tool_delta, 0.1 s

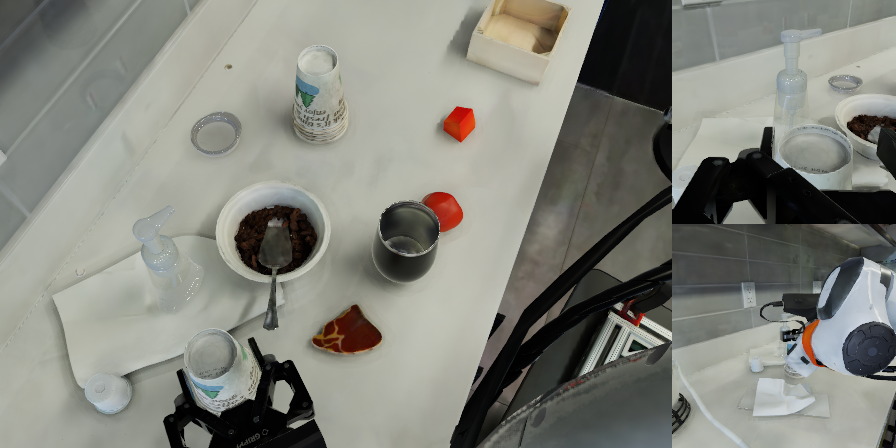R -128 637 171, -44 22 87, 89 4 44, 76. Camera 789, 0 88 47, 100 0 0

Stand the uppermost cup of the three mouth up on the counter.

R502497498507502494501
